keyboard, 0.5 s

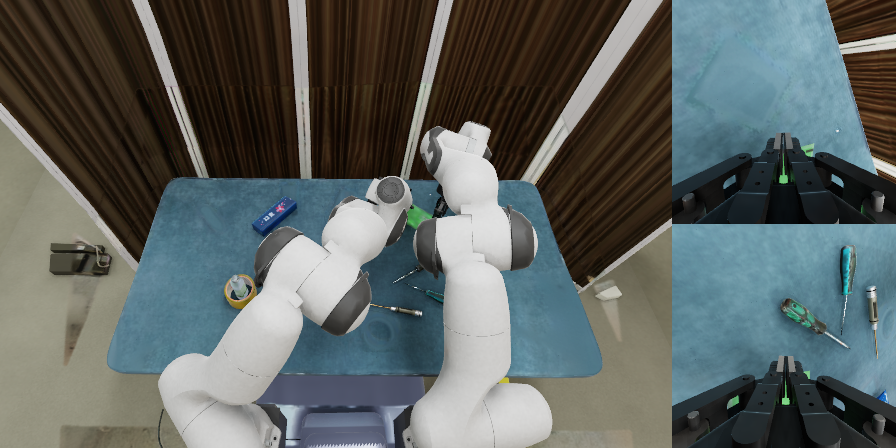R 321 1038 675, -26 84 -48, -44 -54 -72, 1. L 219 1031 733, 25 86 44, 44 -51 74, 2. Camera 1133, 1 84 55, 100 -1 0

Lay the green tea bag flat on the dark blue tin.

R> a59 r1 w6 e4 x1 L> a55 f2 w11 e4 x2
